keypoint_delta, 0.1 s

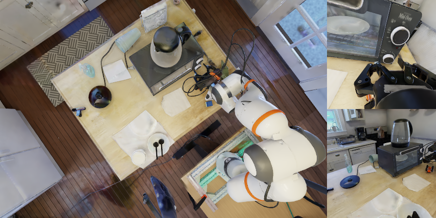R 226 1047 293, -39 53 75, 80 -20 57, 64. Camera 1126, 1 100 4, 100 -1 0

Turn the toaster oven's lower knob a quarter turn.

R496508506504500504497501498
